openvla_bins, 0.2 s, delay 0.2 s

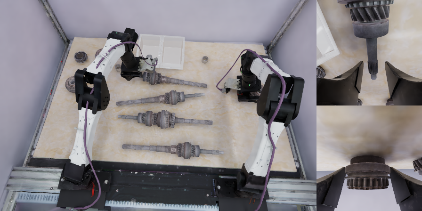R 481 -58 953, 37 47 80, 14 -88 45, 91. L -138 -155 976, 22 41 89, -14 91 -39, 48. Camera 840, 0 -46 -89

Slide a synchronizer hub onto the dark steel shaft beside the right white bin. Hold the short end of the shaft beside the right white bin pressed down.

128 128 128 129 128 128 182 128 128 128 128 128 128 0
